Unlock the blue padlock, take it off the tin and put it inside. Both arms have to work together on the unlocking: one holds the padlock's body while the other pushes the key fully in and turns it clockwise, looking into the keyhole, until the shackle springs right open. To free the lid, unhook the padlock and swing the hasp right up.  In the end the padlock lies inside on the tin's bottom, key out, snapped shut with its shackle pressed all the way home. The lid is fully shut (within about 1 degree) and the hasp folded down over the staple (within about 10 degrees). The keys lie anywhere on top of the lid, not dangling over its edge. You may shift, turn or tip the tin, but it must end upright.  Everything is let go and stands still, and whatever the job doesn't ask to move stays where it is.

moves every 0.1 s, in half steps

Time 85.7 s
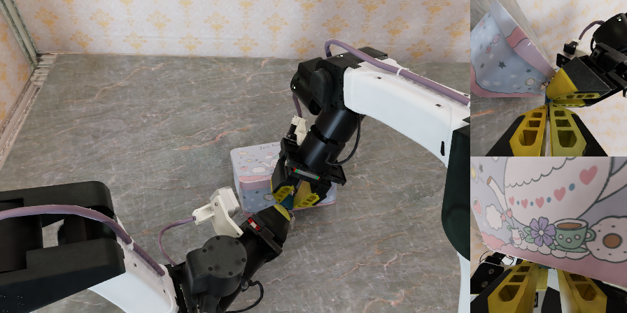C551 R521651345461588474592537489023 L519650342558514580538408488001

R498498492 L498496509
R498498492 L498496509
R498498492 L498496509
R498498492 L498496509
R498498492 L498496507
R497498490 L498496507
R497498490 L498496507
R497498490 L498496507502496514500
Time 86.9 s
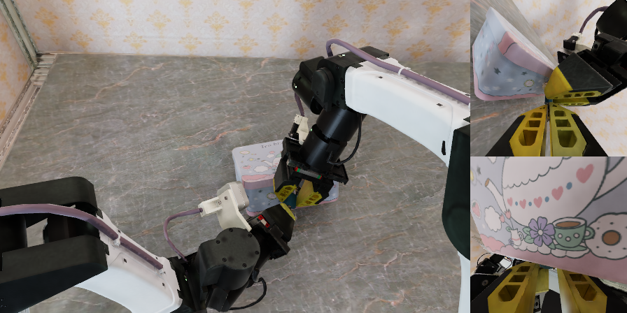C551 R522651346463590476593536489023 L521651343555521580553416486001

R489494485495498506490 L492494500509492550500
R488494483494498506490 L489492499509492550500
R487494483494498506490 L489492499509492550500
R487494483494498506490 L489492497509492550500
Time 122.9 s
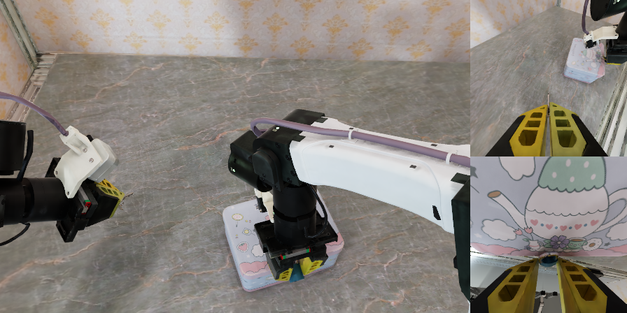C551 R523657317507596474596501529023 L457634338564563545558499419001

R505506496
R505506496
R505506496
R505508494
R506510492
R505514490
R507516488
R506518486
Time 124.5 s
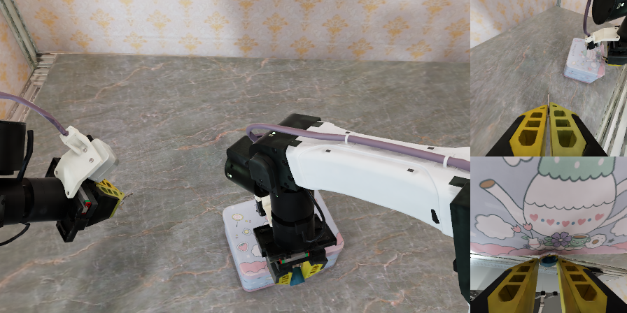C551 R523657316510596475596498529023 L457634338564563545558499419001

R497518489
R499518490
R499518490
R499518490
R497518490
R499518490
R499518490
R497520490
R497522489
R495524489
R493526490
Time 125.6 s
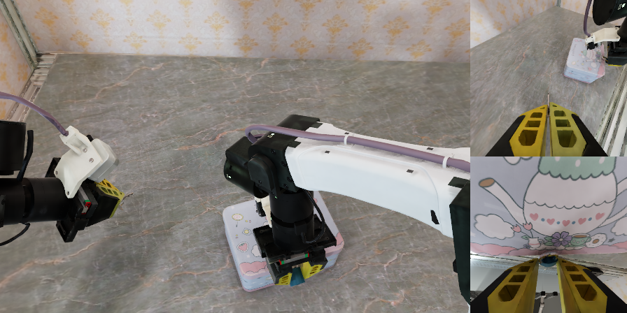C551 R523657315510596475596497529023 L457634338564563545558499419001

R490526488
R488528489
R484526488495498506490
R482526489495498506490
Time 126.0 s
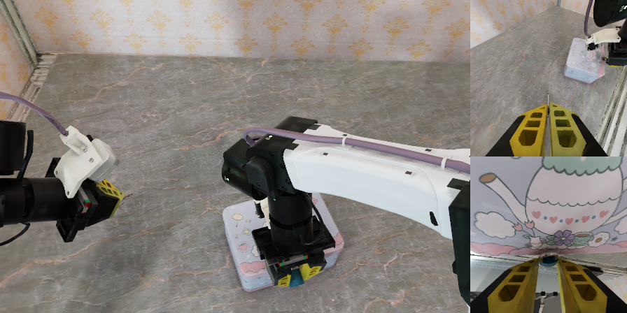C551 R523658315511596475596497529023 L457634338564563545558499419001

R479526487495498506490
R478526488495500506490
R479526492495500506490
R479524494496500507490
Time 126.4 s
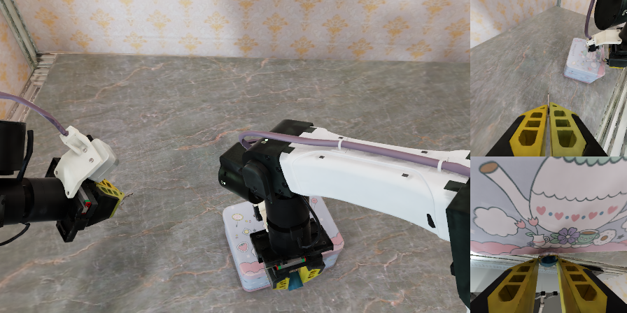C551 R522658314512596475595496529023 L457634338564563545558499419001

R480524496496500507490
R480524496496500507490
R480524496496500507490
R480524496496498507490
R480524496496498507490
R480524496496498507490
R483522499495498512490
R484518503493496517490
R485516505491496519490
R487514506490494522490
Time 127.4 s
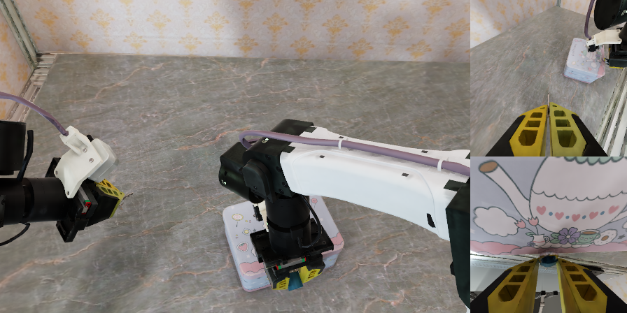C551 R522658314511596474596497529023 L457634338564563545558499419001

R488512508491494524490
R488512510493492525490
R486518508496494522490
R486524508499494517490
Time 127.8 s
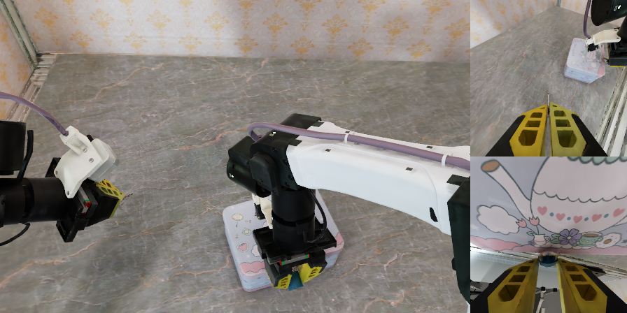C551 R522657314506595470595503530023 L457634338564563545558499419001

R483530507500494515490
R481536506500494515490
R476536505500496515490
R474538504502496514490
R470536503502496514490
R468536504500496515490
R463538503500496515490
R461536501500496515490
R456536501500496515490
R454536499501496516490
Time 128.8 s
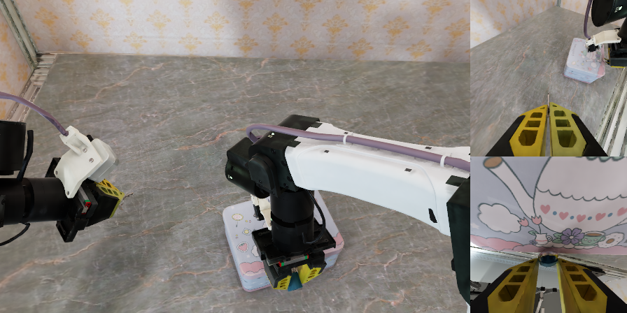C551 R522658313507595470595503531023 L457634338564563545558499419001

R454536501501498516490
R458536506501498516490
R462534512503500516490
R469528514505500515490
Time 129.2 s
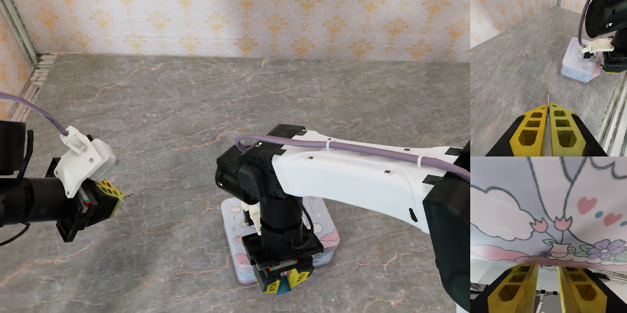C551 R518662314505595471595505532023 L457634338564563545558499419001

R482506501502500512490
R489496497499500511490
R492494494498500509490
R496492495498500507490
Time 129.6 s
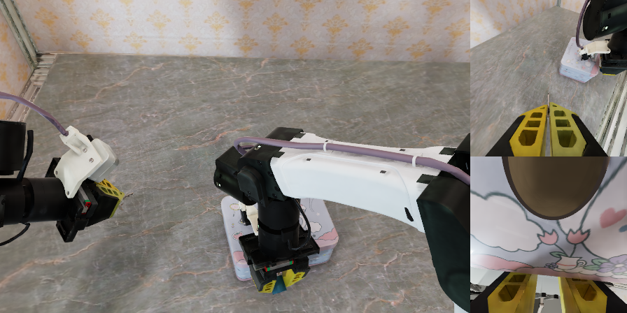C551 R516663315503596471594507532023 L457634338564563545558499419001

R496492495498500507490
R498492494
R501492496
R503492497
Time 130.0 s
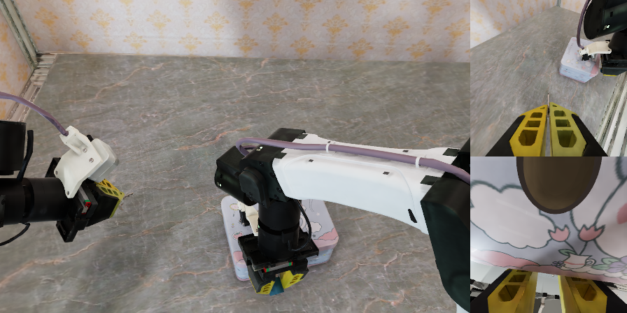C551 R515663314500595470594510531023 L457634338564563545558499419001

R504494499
R504494501
R504496501
R504496501
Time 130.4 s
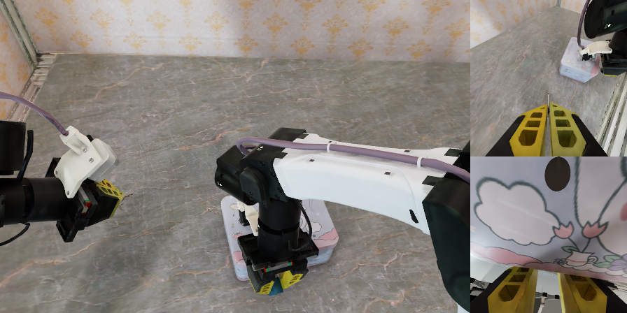C551 R515663314499595470594511532023 L457634338564563545558499419001

R504498501
R506498500
R506498498
R504498499
R504498499
R506500500
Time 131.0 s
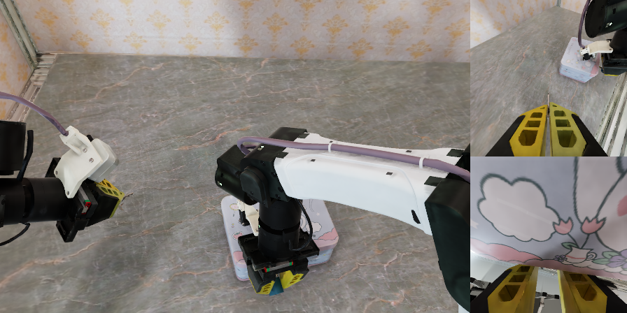C551 R515662314499595470594511532023 L457634338564563545558499419001

R504500501
hold
hold
hold
R502492493507496504490
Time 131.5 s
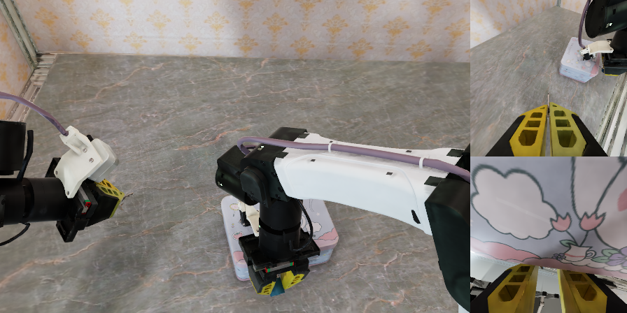C551 R516662313500595470594510532023 L457634338564563545558499419001

R503482482514490510490
R504472484520484519490
R491468492527478527490
R483470505533476532490
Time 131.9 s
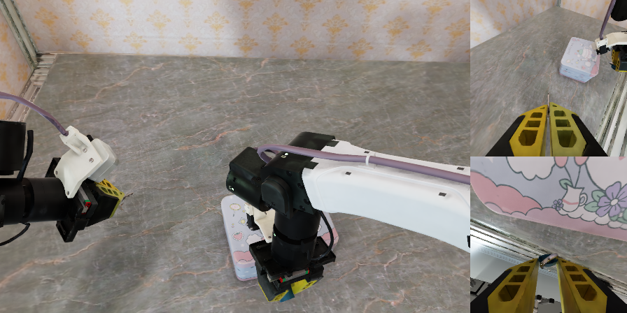C551 R519656309495597477591514539023 L457634338564563545558499419001

R481474512535474533490
R478476517536472535490
R473474523538470536490
R473478533539470538490
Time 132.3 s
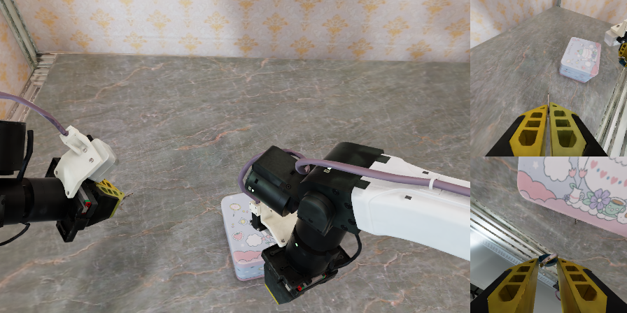C551 R520651308483598490583520553023 L457634338564563545558499419001

R471480542539468540490
R471482549541468540490 L525498492504512493500
R469482557542470542490 L550494485506524484500
R467478558542470544490 L570494477506536477500
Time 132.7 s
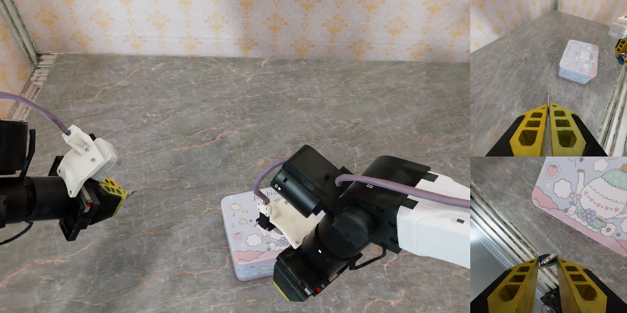C551 R521650311470595502571521567023 L460633338568560543554500416001

R464474559541468546490 L582496469505542474500
R461468556541466546490 L584496466504544472500
R459464556542464548490 L586492466505544469500
R456462555544464549490 L586490466505546469500
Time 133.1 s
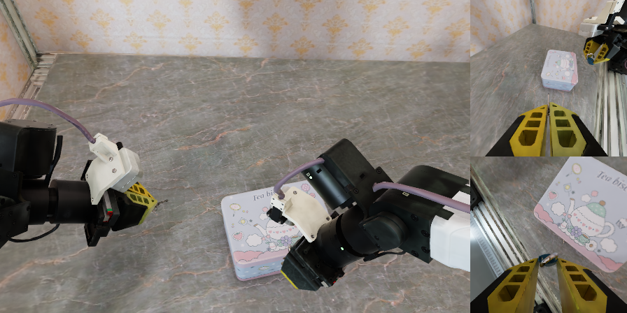C551 R522648317456589511559520578023 L472633334581551529535497406001

R456460553544464549490 L586486466507546467500
R450460549547462551490 L584488468507546467500
R445456546547462551490 L582492467507546467500
R444456542547462553490 L578496468507544469500
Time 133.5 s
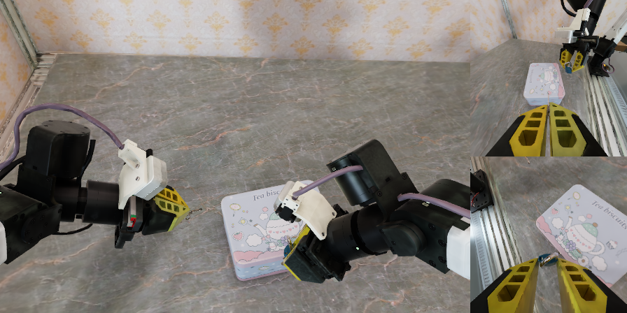C551 R520647320441579515545517588023 L485633331592538511514496401001

R443452540547464551490 L572494470508540470500
R448452537542470544490 L555492473505532475500
R450448534542472542490 L546490478504524480500
R451450532539474540490 L538492480504520484500
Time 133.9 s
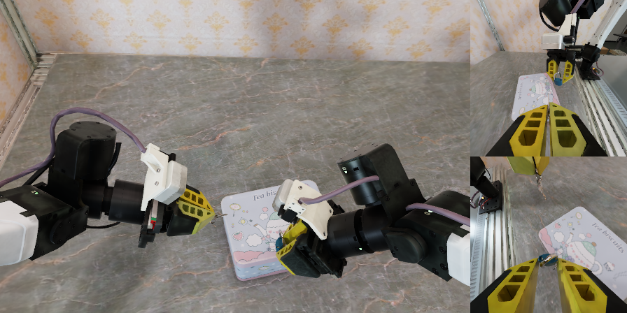C551 R517646323429568517533511594023 L493633329596529500500499400001

R457454530537476539490 L535500479501516489500
R462456526533480534490 L525504480500512492500
R466458525528484529490 L522502483498510494500
R471464521522488525490 L520504483497506497500
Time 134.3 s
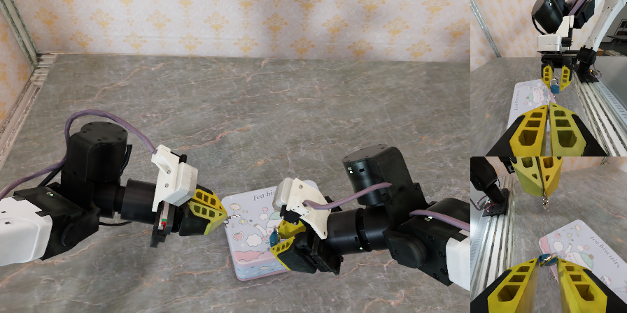C551 R514644324422561518526506596023 L497632328597525496495501400001

R475468520518490519490 L521508485496506499500
R478472517516492518490 L521508487496504499500
R480474517513492517490 L519508492
R482478516513494515490 L513506496
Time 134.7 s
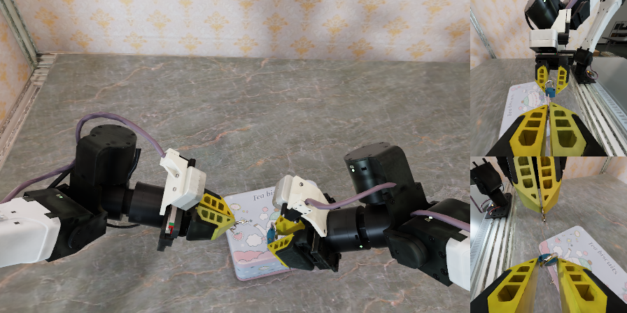C551 R513643324419557517524504597023 L500632326597524492492500400001

R484482515512496511490 L508506500
R488486514511498507490 L506506500
R491488513508500506490 L504508501
R496492507505500503490 L504508501
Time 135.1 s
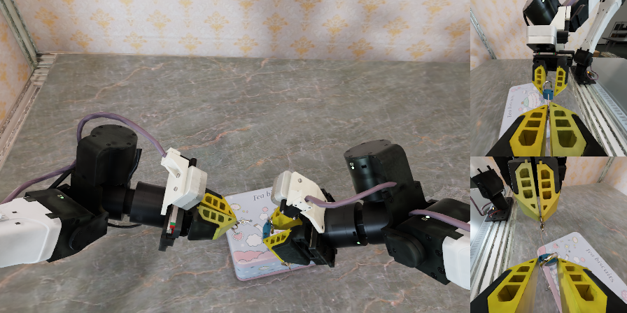C551 R511641326417553518522501598023 L500632327597524493492500400001

R499496504 L504508501
L504508499
L502504499
hold
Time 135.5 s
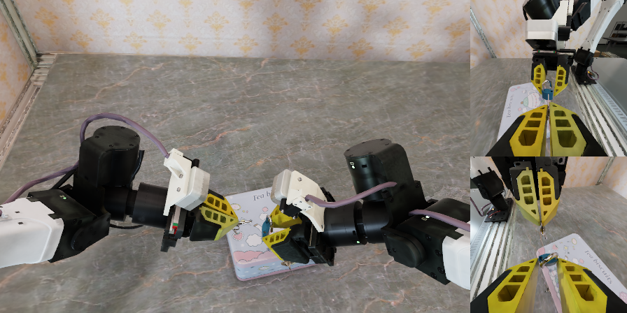C551 R511641326417552518522500598023 L501633327597524493493499400001

hold
hold
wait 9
L516504497
L530506497
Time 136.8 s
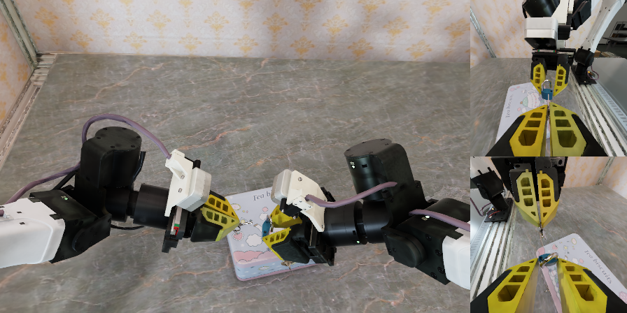C551 R511641326417552518522500598023 L502634326597525492492499400001

L539504499
L539496505
L529486512503496497500
L526480515505494496500
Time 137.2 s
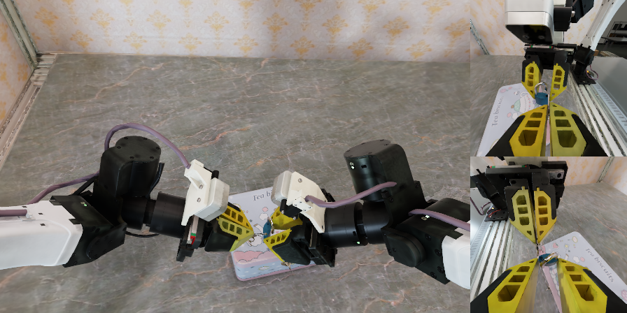C551 R512641326417553518522502597023 L507637324596526491491496400001

R497494503 L526478517505496496500
R497492503 L524478516505496496500
R497492503 L517480516505496496500
R497492503 L510480514503496497500
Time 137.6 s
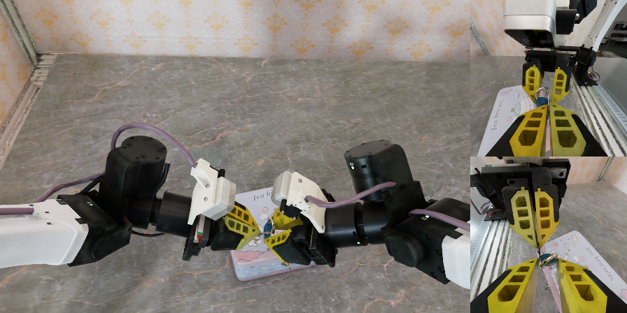C551 R512642326418554518523502597023 L508636324596526491492497400001

R496492501503488503490 L510480512503496497500
R496492501503474503490 L510480512505498496500
R498490501501464504490 L509480510505498496500
R498492492501458504490 L508480506
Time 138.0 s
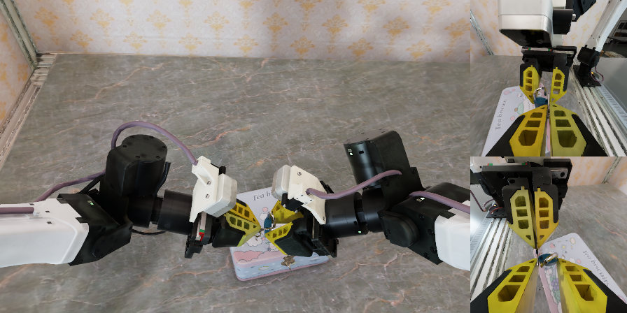C551 R512641329416554512514500599023 L509636326596527495495498400001

R497494484499454504490 L506484500
R497496478499452502490 L504486493501506496500
R499498475497450503490 L503488491501506496500
R501498475497450503490 L503490489501506496500
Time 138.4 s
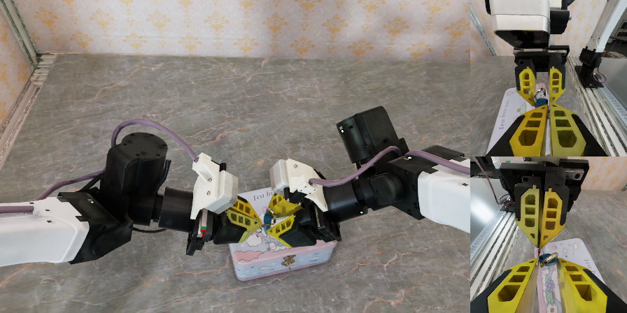C551 R512641329416554495493500600023 L509635327596527496496498400001

R503498474497452503490 L503490489501506498500
R503498476497452503490 L503490489501506498500
R506498477495454506490 L502490487501506498500
R505498475493454504490 L500494485501506498500
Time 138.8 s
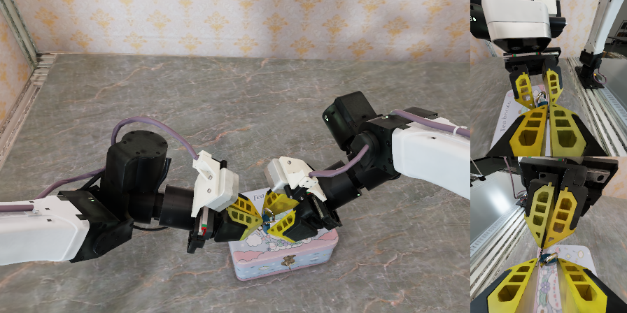C551 R511641330419554477471497596023 L510634326597526494495499400001

R509498476493468504490 L497498482499506498500
R510496465488480502490 L491502497
R512496457482490501490 L486506508501492502500
R510494464479496500490 L484510509501490504500
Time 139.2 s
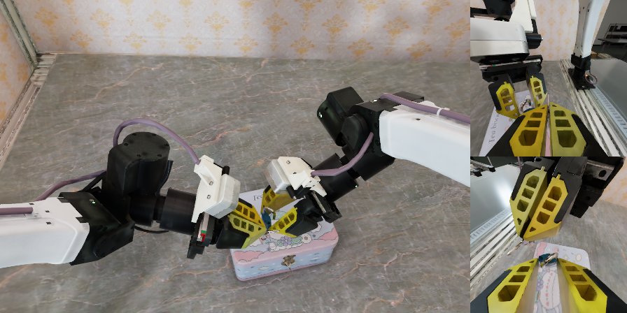C551 R512641331422555471461492592023 L511632323597523489489499401001

R507494469479498500490 L485514511501490504500
R505494469479498500490 L485516513499488504500
R505494474481500499490 L485522513498488507500
R504496480484500501490 L485522513498488507500
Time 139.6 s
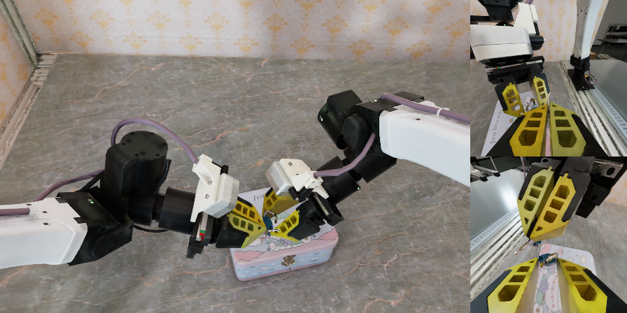C551 R512640328422553468460496592023 L510631322597522488488500401001

R504498486487500500490 L486522515498488507500
R503502491491500498490 L488522514498488507500
R501502496 L491520513498490507500
L494514514499490504500
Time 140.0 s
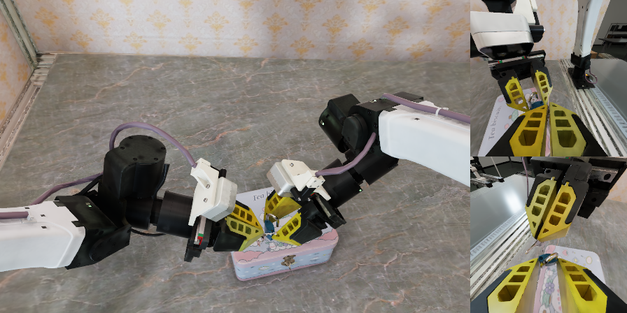C551 R513640327422552465460501592023 L510633322597524490490499401001

L495508512499492504500
L496506507
L497504503
hold
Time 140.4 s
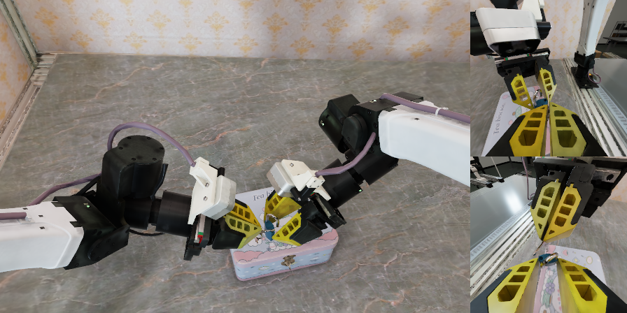C551 R513640327422552465460501592023 L509634324597525493493499400001

L500504500
hold
hold
hold
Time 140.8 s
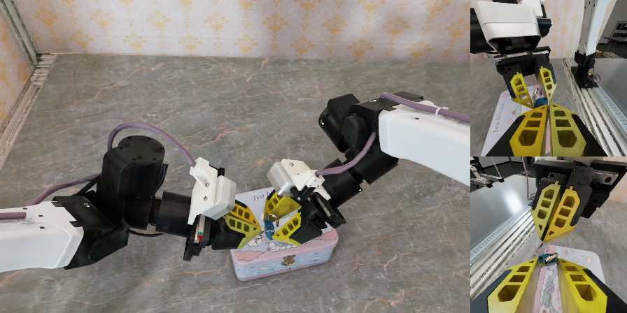C551 R513640327422552465460501592023 L509634324596525493493499400001

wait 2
R498502501502516499490 L496500501
R498502501502532499490 L492500502
R498500499502546501490 L489500503
R495488506507554502490 L488498502
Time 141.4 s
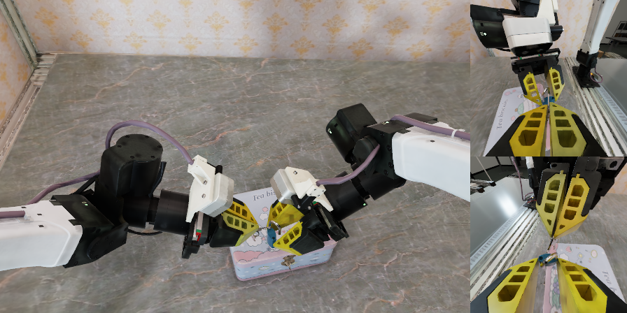C551 R514642324418552475473505596023 L508634325596526495495498400001

R489486518511556501490 L491496498
R487490525511558501490 L493494496501506498500
R488494531510562499490 L496494495501508498500
R490492535511564501490 L499492496501508496500
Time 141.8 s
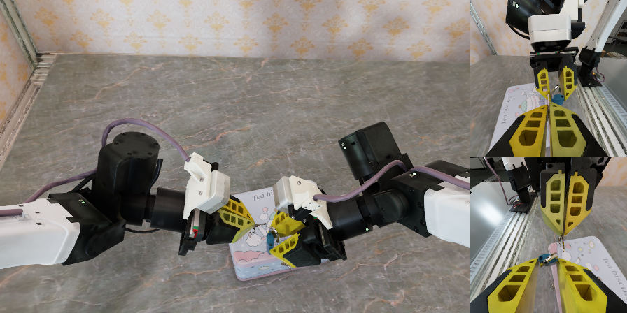C551 R513643322416554495497506600023 L507635327596527496497498400001

R493486538511550503490 L501492496501508496500
R493482540514536504490 L505492494501508496500
R497482539514524504490 L512492492501508496500
R498488528516514504490 L517492493501508496500
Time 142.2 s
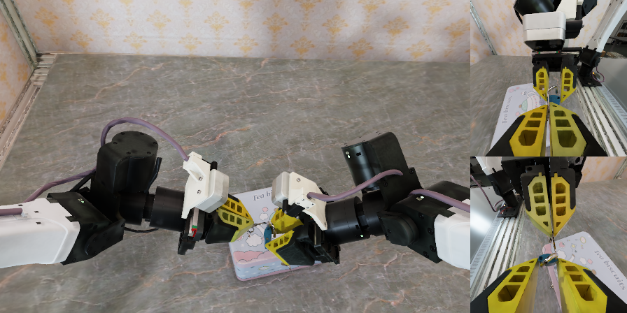C551 R512642324416554506512507599023 L506635327596527496497498400001

R498488520516510504490 L519492492501508496500
R499488517516508504490 L524490495503508495500
R498488515516506504490 L528488496503508495500
R496486514514504504490 L532484496505506494500
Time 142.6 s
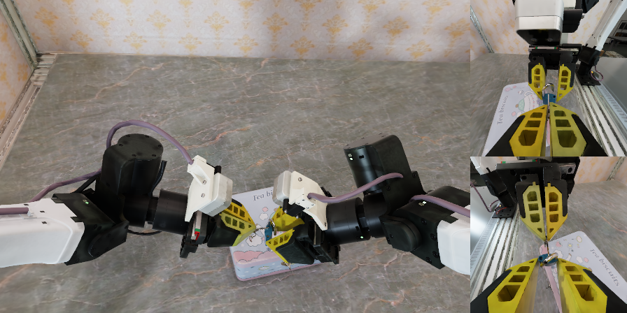C551 R512642326417554511515504599023 L507637326596528494495496400001

R497488511509502503490 L528478502506504494500
R496492507507500502490 L522478504506504492500
R497494505 L519480507504502493500
R499494502 L518482505505502494500
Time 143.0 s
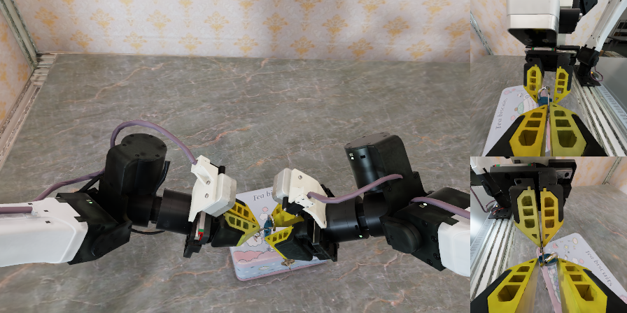C551 R512641327416553513516501599023 L509636326596527494494498400001

R498496501 L516484504503502495500
R498496499 L516484504
R498496499 L514484504
R497496497 L513484502503502495500
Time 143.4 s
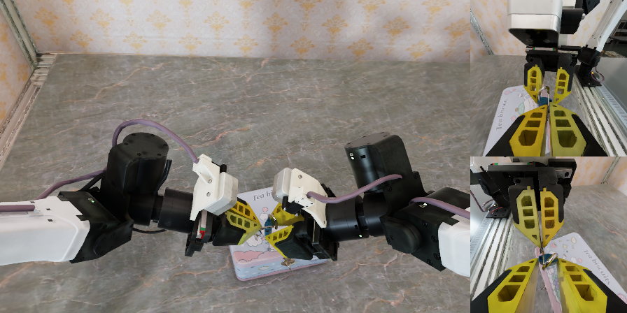C551 R512641327417554515518500598023 L509636326596527494495497400001

R496494495 L513482500503502495500
R496494495 L512482498503502495500
R496494493499496504490 L510482499505504494500
R496494493499496504490 L510482499505504494500
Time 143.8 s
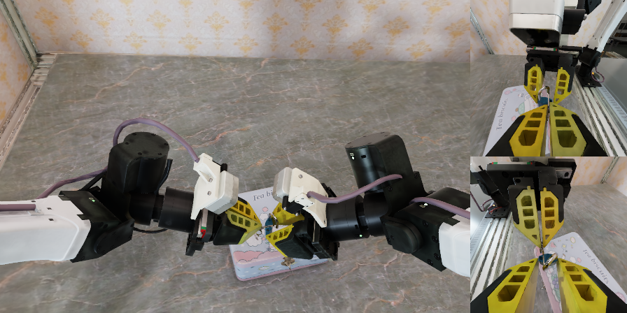C551 R513641328417554515518499598023 L509636327596527494495497400001

R496494493 L504482499505504494500
R494496494 L496484499505504494500
R493496492 L496484499505504494500
R493496492497502505490 L489484499505504494500
R494496494497508505490 L485484498505504494500
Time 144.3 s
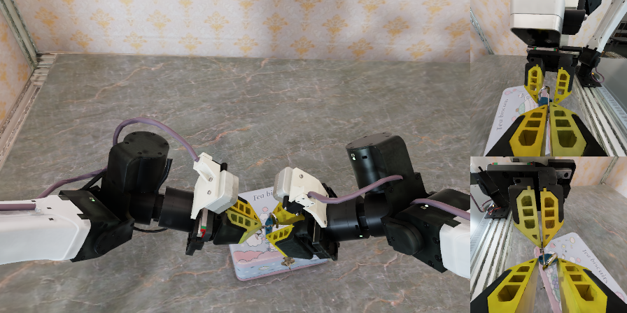C551 R512641327417553516519500598023 L509636327596527494495497400001

R494496494499508502490 L484484496505504494500
R496498499498514501490 L482484497505504496500
R500500506499522498490 L482488495503506497500
R503504510499528496490 L480492496503506497500
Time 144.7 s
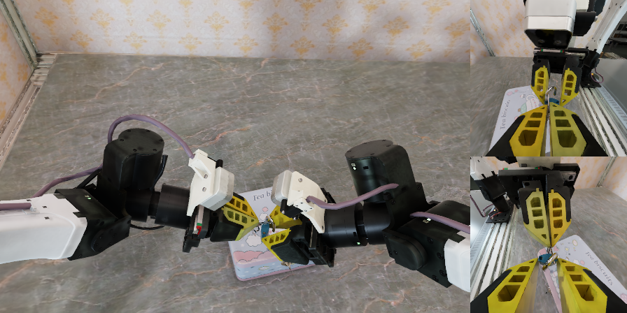C551 R511640325416551519522500597023 L508634327596525493494497400001

R505508511499532496490 L479494498
R506508513499526496490 L481496499
R508510514496520495490 L483496499
R510512514496514495490 L485498500
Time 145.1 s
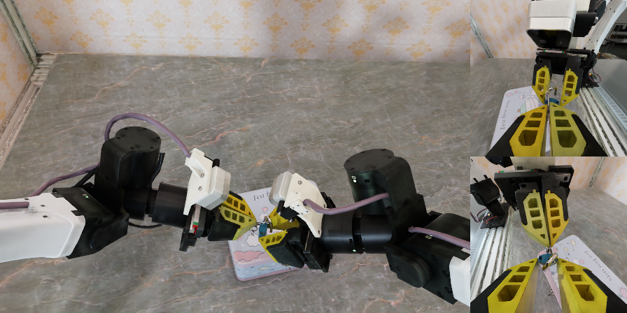C551 R510639325417550525529500596023 L507634327597524492492498400001

R510514514498512494490 L485498500
R510514512498512492490 L485500500
R510514512498510492490 L485500498
R509512510498508494490 L489500497
